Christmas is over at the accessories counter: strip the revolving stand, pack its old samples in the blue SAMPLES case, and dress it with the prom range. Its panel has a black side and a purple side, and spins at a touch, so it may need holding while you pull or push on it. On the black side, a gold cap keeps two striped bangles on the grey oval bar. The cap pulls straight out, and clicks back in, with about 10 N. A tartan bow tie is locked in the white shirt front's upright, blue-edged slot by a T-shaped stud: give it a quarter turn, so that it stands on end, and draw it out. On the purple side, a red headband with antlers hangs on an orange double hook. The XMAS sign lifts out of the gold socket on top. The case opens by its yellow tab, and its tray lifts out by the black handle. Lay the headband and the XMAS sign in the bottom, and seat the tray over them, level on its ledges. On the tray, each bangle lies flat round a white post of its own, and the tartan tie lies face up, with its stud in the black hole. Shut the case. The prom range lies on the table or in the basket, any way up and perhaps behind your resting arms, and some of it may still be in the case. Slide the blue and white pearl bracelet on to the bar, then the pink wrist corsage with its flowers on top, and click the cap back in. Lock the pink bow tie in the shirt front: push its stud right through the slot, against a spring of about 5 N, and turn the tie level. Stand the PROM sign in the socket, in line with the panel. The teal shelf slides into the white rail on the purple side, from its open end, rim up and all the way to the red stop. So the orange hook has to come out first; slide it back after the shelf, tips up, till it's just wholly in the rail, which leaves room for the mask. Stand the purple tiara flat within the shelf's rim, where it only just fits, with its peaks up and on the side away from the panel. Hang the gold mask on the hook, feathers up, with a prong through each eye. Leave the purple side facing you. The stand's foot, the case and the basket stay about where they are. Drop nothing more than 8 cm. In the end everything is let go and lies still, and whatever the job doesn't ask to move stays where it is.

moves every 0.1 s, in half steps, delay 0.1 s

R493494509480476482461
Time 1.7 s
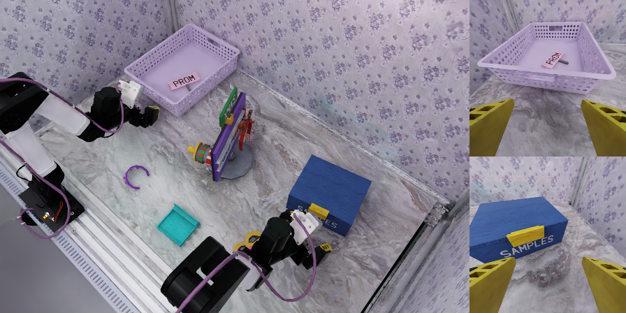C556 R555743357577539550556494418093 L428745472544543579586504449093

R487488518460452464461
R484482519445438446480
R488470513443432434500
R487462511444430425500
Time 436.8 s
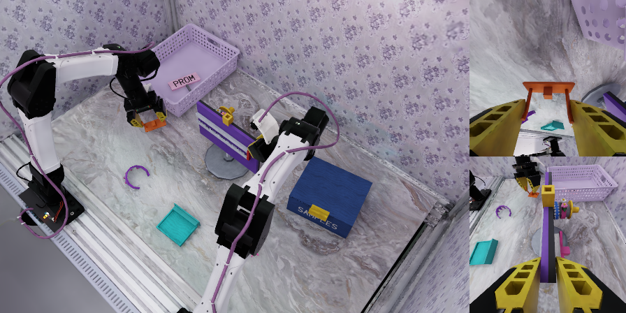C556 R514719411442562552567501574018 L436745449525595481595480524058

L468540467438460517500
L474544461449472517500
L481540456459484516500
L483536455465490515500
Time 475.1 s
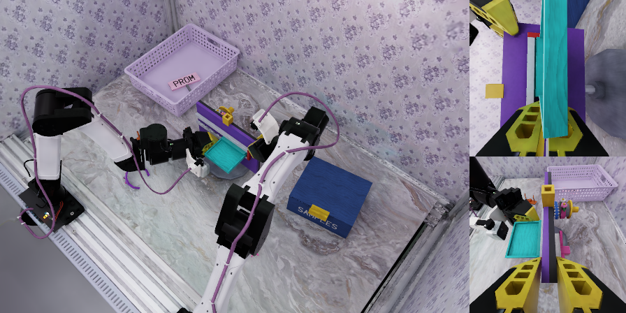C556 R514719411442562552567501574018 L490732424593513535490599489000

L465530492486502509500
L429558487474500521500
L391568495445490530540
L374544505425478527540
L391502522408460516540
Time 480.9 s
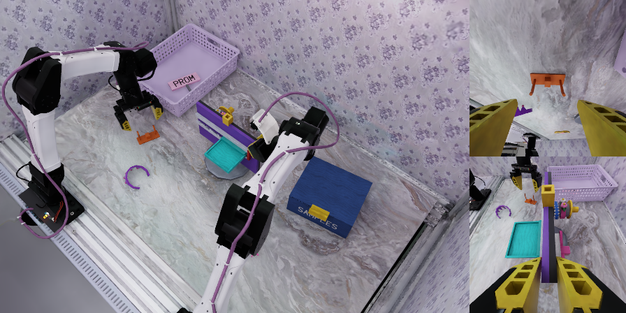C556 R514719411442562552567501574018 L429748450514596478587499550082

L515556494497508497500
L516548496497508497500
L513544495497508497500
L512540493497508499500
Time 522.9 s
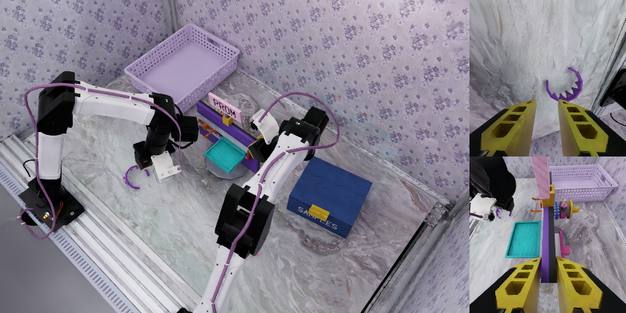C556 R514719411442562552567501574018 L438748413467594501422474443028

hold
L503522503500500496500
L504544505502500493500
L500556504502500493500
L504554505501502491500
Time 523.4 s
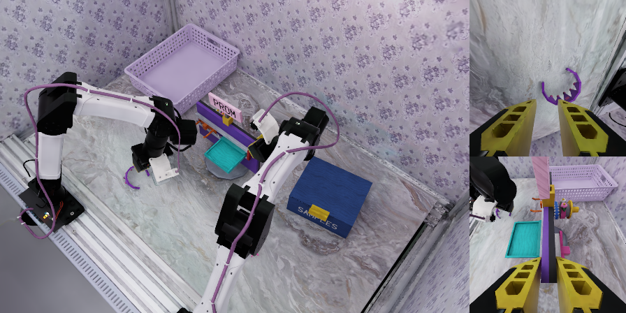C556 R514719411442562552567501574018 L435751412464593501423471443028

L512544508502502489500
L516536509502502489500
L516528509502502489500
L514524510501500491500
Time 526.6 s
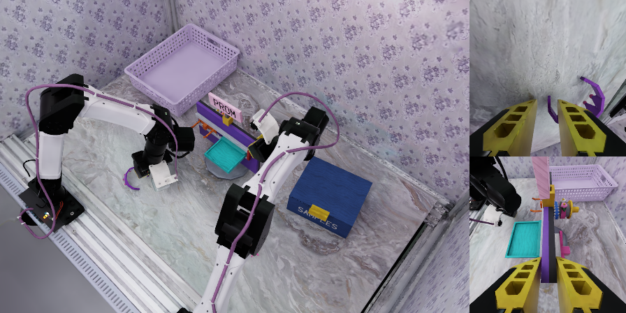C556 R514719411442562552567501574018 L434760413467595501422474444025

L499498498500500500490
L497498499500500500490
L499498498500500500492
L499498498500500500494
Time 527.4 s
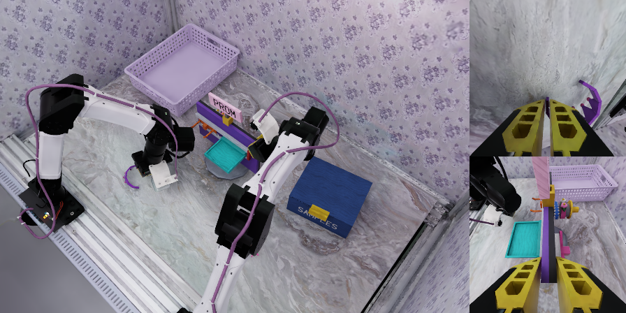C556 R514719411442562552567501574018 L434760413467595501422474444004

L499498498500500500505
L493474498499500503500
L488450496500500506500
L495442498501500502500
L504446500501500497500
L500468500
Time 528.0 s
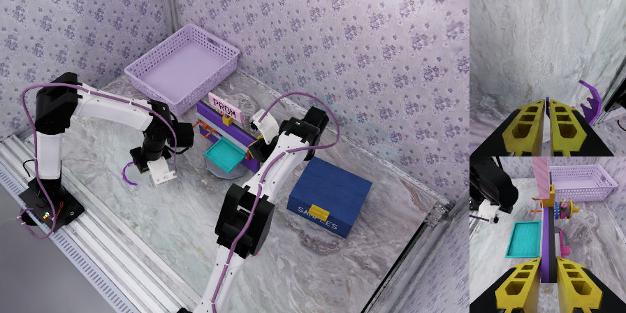C556 R514719411442562552567501574018 L434753413468595501421474444004

L497486499
L496496500
hold
hold
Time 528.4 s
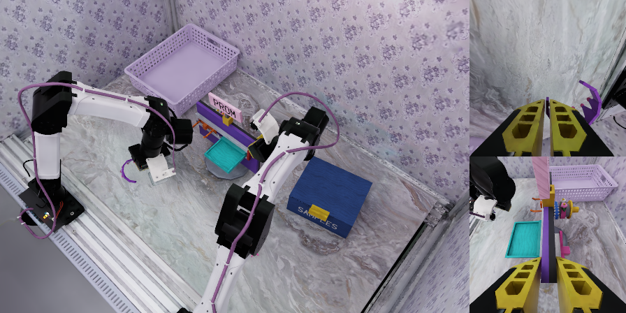C556 R514719411442562552567501574018 L434751413468595501422474444004

hold
hold
hold
hold
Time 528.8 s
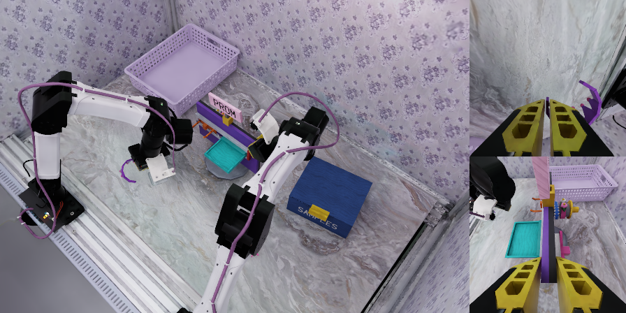C556 R514719411442562552567501574018 L434751413467595501422474444004

hold
hold
R500500500500500500532 L523496500518472480500
R500500500500500500532 L545494500536444460500
R509484473494498502517 L553482488544424441500
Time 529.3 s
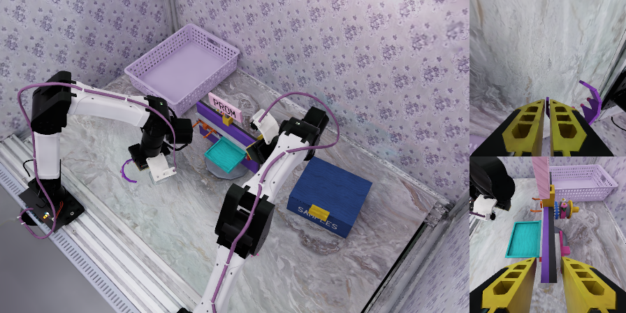C556 R514719411442562552567501574041 L435750412470595502425478438004

R519470448490498506500 L556478479546416429500
R544448458498506505500 L555474477537410422500
R572440475505516502500 L561472479529406414500
R551458483501526515540 L564470482516406408500
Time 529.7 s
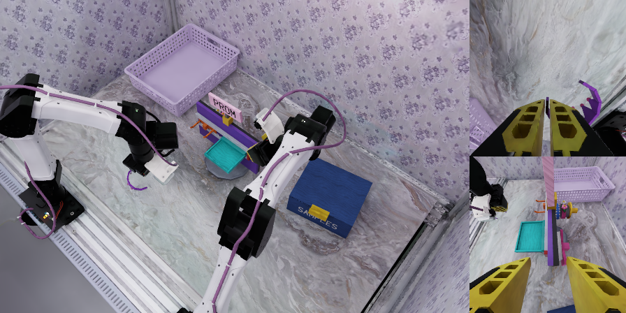C556 R518712406443562553568500573049 L438745406497599514449511414004

R518480485493532526540 L570466482508406403500
R475496480481542546524 L574462480496406399500
R457474478482550549500 L576456480487408394500
R443450475485558557500 L578450479474410392500
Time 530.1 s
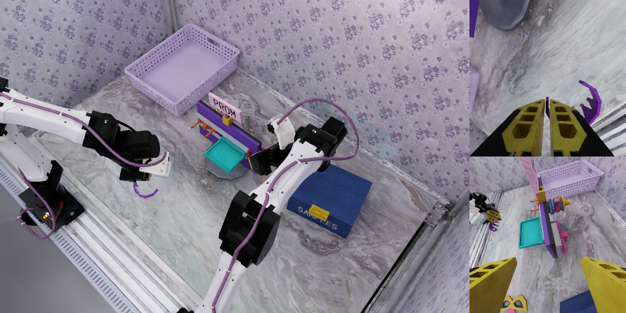C556 R520715401443560556578519559091 L441741400527594522494525403004

R439442474484562564500 L578444479464414389500
R429452471479560574500 L579436478454418389500
R424462469474558583500 L577430477446422388500
R423470467470554589500 L574424476436426388500
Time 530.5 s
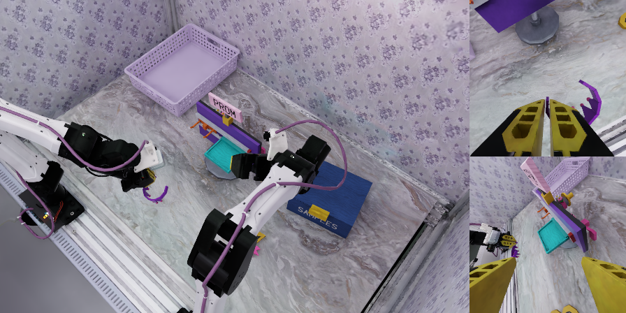C556 R507712390443550566578558524092 L446737394558578524540499408004

R423468465468550591500 L572418475427432387500
R424464465467544594500 L567412474419436388500
R422464463465538595500 L563406474412442388500
R423466461462532596500 L557404476407450392500
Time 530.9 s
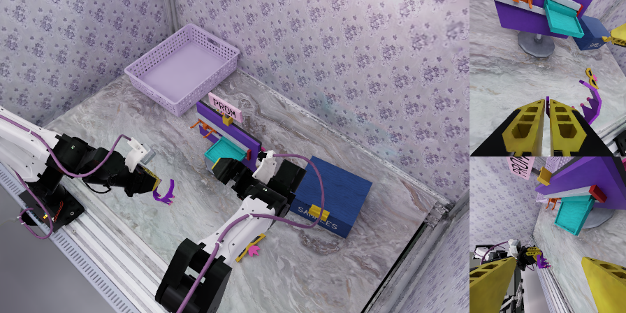C556 R493713381440538570544589490092 L451733389579558522554453430004

R420470460459526595500 L547404478405454397500
R426470462463520587500 L540416481412462409500
R431470466467518577500 L531432482420470419500
R435476482475510559500 L526442490431476432500
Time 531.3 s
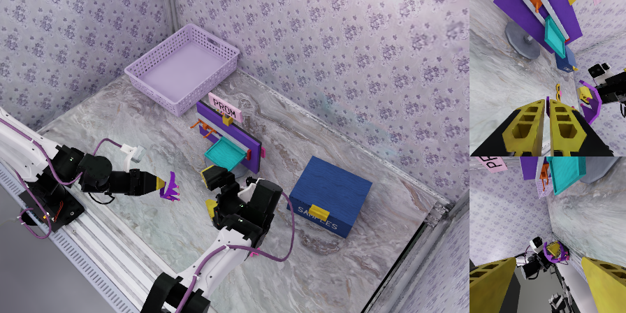C556 R481713373435528570503594466092 L455728385590539519543419460004

R433484493483506545500 L521444494441480441500
R445488508491500527500 L518446495451484450500
R461492517497500514500 L514458497461486459500
R487484522505506502500 L506470500473488468500
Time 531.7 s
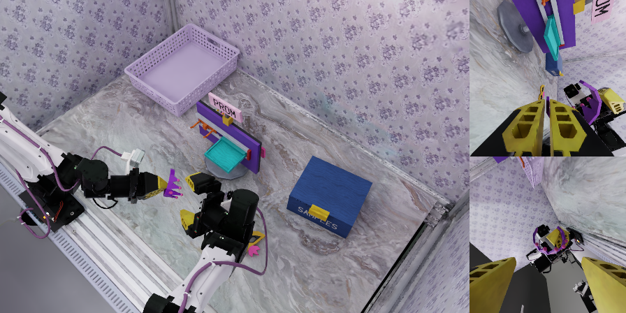C556 R470715369428521566481586452092 L457727382594528517531406484004

R502488521507508497500 L504472505481490473500
R508496516507510495500 L504468505486492475500
R508498514507508495500 L503468507490492478500
R508498514507508495500 L503472507492492479500
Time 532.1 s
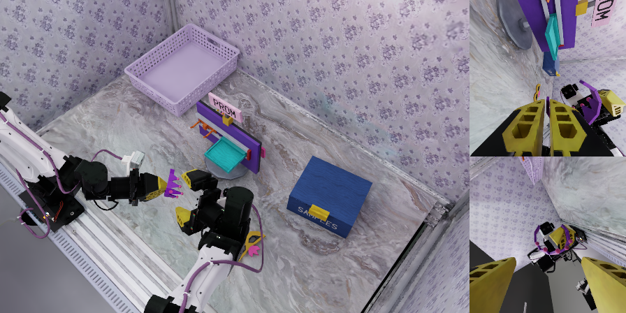C556 R468713370427520566480585452092 L458727382595525517527404491004

R507498512507508495500 L503474507493492481500
R506498510507506495500 L504474505493494481500
R504498509505504496500 L505470502493496481500
R502496506 L504468500494498483500
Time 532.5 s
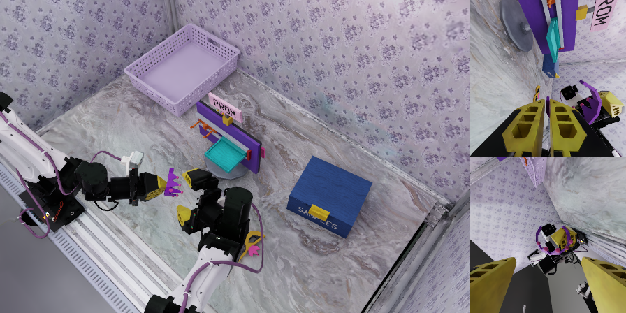C556 R469713371429520568479586454092 L457727383595524520526404492004

L506470498494500485500
L504478499496500489500
L503486497497500493500
L501494497
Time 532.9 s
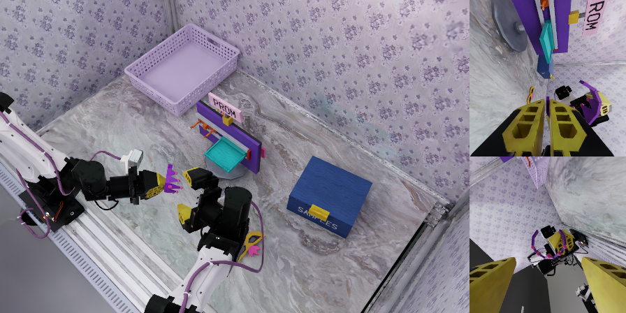C556 R469713372430520569480587455092 L458723383596518520519402495004

hold
hold
L500506500
L500504500
hold
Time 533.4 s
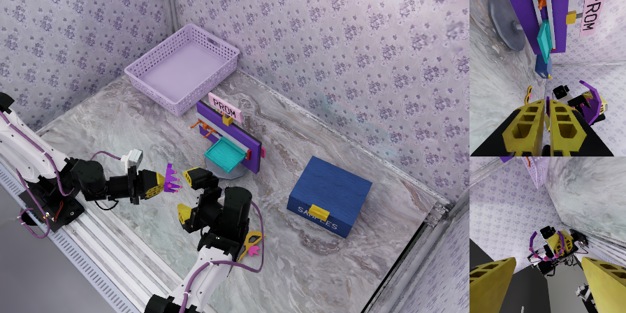C556 R469713372430520569480587455092 L458723382596517520518402495004

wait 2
R488496519504502499500
R478494538507504497500
R470496544506504498500
R471496543506504498500
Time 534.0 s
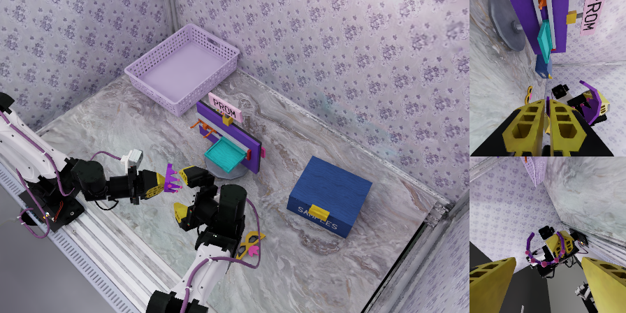C556 R465714374429520567481586454092 L458723382596517520518402495004

R481490535508506499500
R491486531508506499500
R495484526510506498500
R493486522507504497500
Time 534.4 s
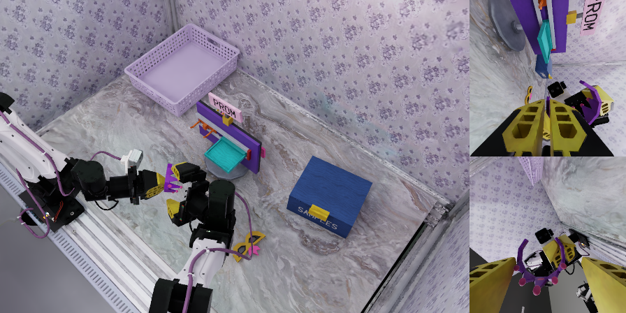C556 R461716377428521567481586452092 L458723383596517520518402495004

R496484519507504497500
R501484515507504497500
R505482513508502499500
R504480511508502499500
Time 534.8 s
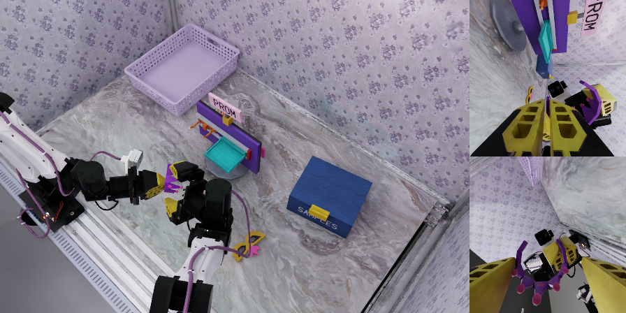C556 R460717378429521567481586452092 L458723383596518520519402495004

R504480511508502499500
R504480511508502499500
R504482509508502499500
R503486507506502498500
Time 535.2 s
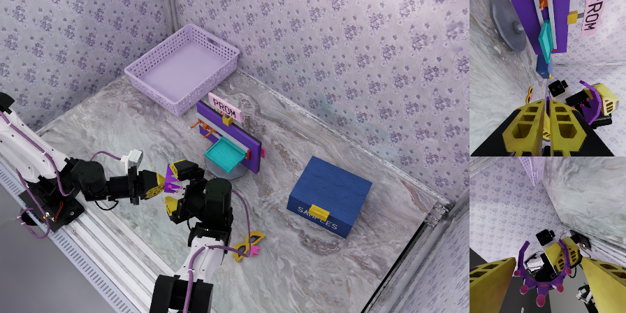C556 R460716379429520567481587454092 L458723383596518520519402495004

R502494506
R501498504
hold
hold
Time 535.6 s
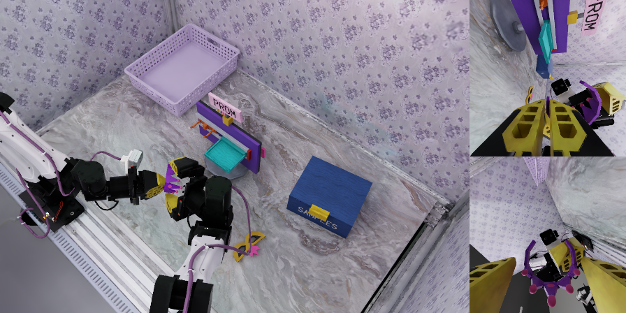C556 R460714380429519568481588456092 L458723383596518520519402495004

hold
R499502498498500501494
R499502498498500501494
R499502498498500501488
R499502498498500501488
R499502498500500500488
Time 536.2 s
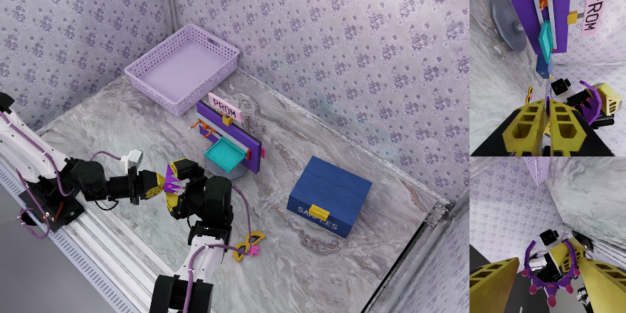C556 R460714380429519568481588456077 L458723383596518520519402495004

R499502498500500500488
R499500498500500500488
R500500500500500500488
R500500500500500500494
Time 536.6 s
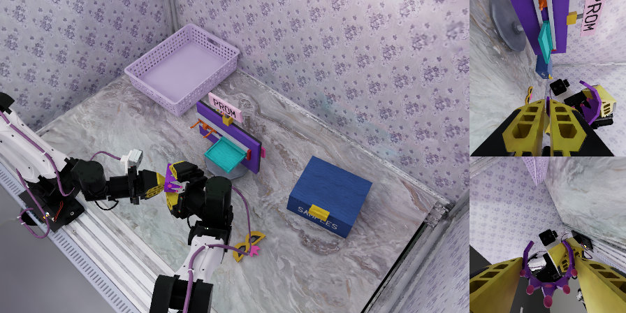C556 R460714380429519568481587455071 L458723383596517521519402495004

R500498500502500499494
R500500500500500500494
R500500500500500500504
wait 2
L500502500501502502516
L500502500501502502516
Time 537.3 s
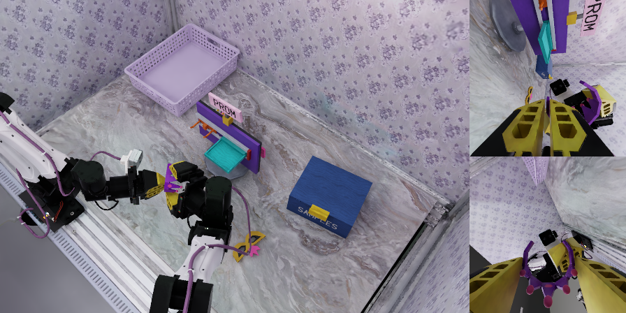C556 R460714380429519568481587455071 L458723383596517521519402495006

L500500500501500502511
hold
hold
L501496502
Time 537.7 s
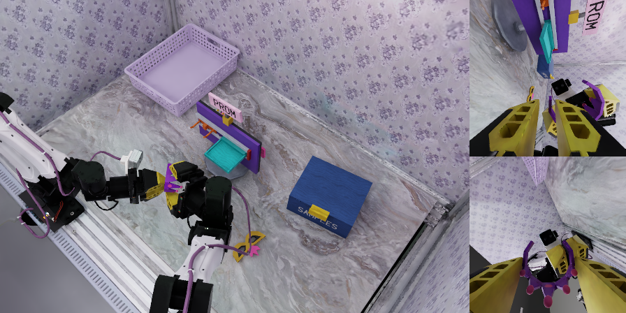C556 R460714380429519568481587455071 L458724383596519520520402495019

L498506507501496504500
L495516515505492507500
L471516509506494510500
L448512503508494510500
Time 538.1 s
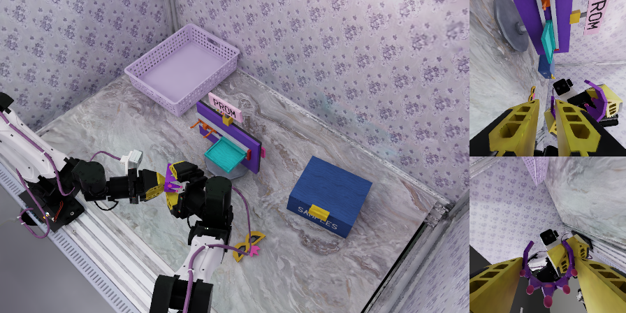C556 R460714380429519568481587455071 L457725383596521520522403494020

L429518488522508517500
L422538481534518528500
L446544505559524542540
L471540530578526552540
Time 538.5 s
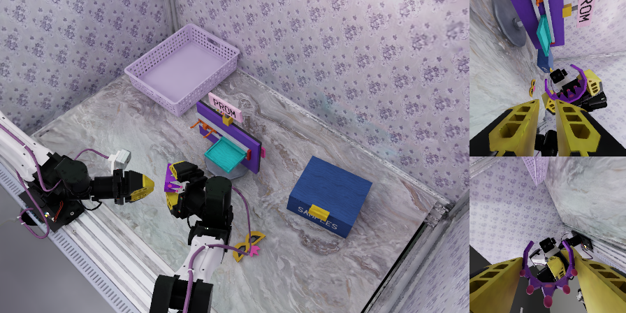C556 R460714380429519568481587455071 L449721378597521513522403487029

L493524554591532559526
L507500557594542562507
L508488555593556565500
L505494552591566570500
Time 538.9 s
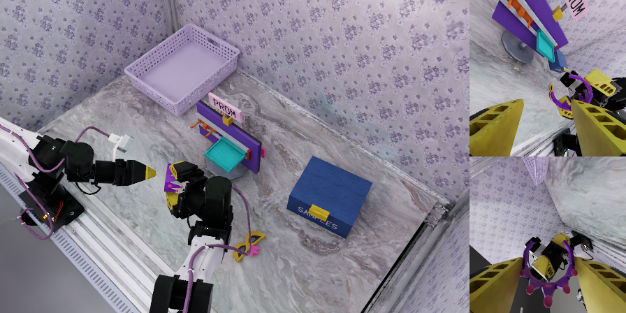C556 R460714380429519568481587455071 L449718388592537515539423450065

L501502549587576576500
L501506547579584579500
L501496549566592573500
L502484551555598567500
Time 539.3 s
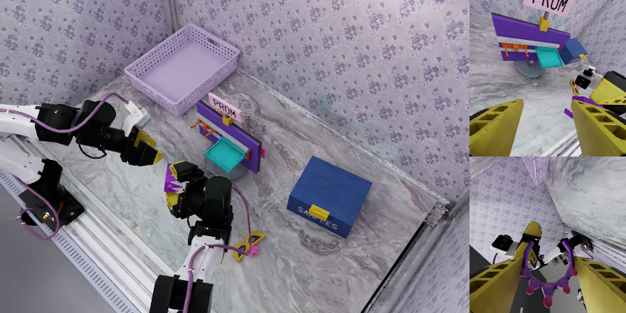C556 R460714380429519568481587455071 L454709403577562511537469413065

L508472548541602553500
L515468544530608544500
L517470545519608527500
L519472549509608514500
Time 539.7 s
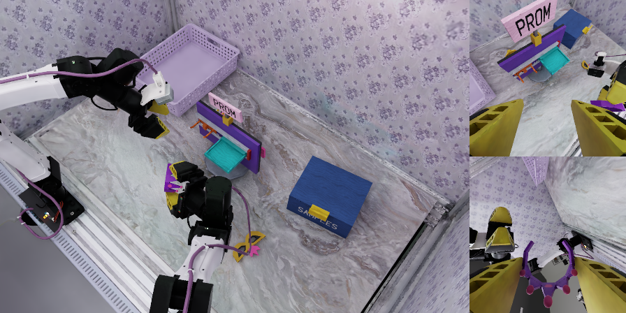C556 R460714380429519568481587455071 L461698418564576496501493400065

L525486561505604496500
L539494573502602482500
L537542576494590479500
L535584574485578478500
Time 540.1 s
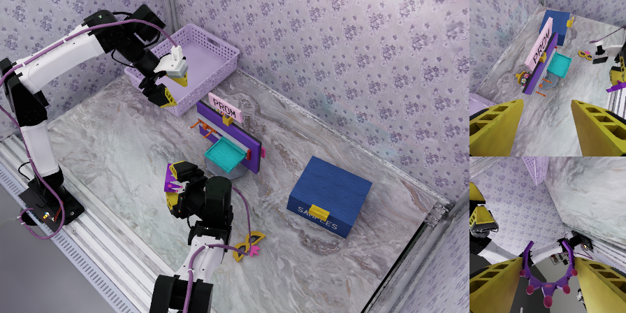C556 R460714380429519568481587455071 L469693437562574475459503409065

L519606550479562484500
L515600535478548487500
L510570515481534488500
L509544507483524489500
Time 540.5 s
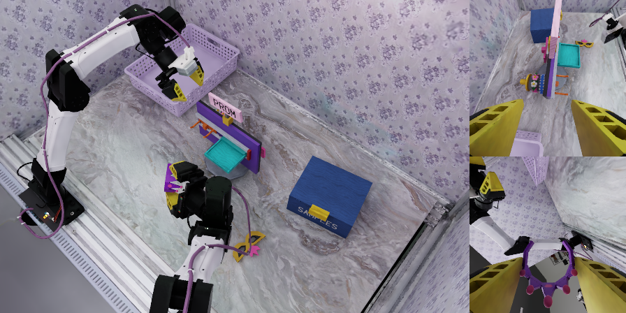C556 R460714380429519568481587455071 L473709447558570458440501420065

L504524499485516493500
L497518493484510498500
L494520490482506503500
L494522490481502505500
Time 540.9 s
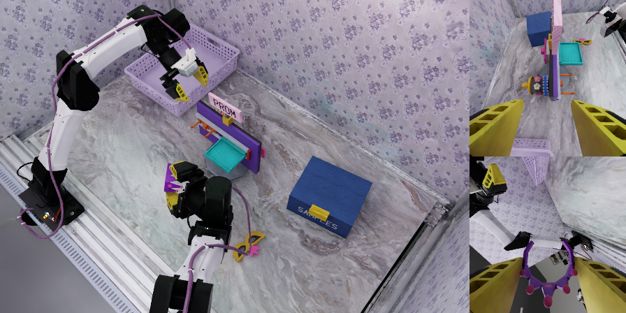C556 R460714380429519568481587455071 L475710449558567454434506425065

L495522491481502505500
L493524492481500505500
L493522494484500504500
L496514495489500504500
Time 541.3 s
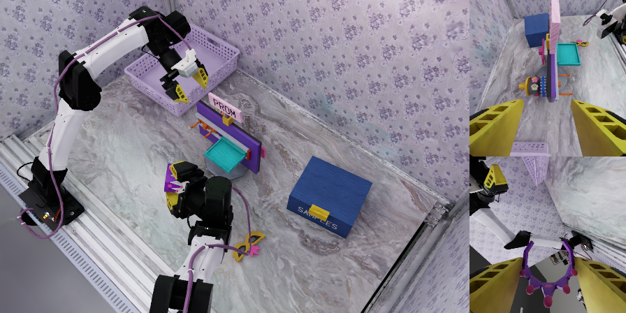C556 R460714380429519568481587455071 L474711448557566451434502425065

L495510493493500503500
L498508494
L499502496
hold
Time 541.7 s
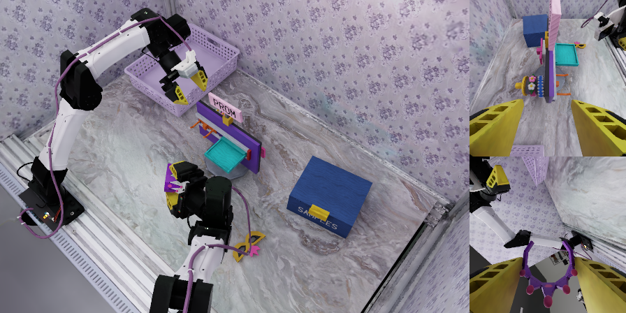C556 R460714380429519568481587455071 L474713448557564448434498425065

hold
hold
hold
L501496502
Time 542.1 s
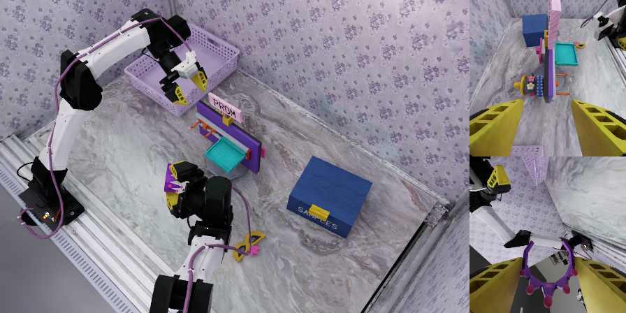C556 R460714380429519568481587455071 L473714448556564448434497425065

L501494502
L501494502
R535530514493522471500 L516504498505498496500
R569560529485546439500 L531512497508498493500
R590552540485554409500 L536520482506498493500
R597530540487552392500 L538514471506500493500
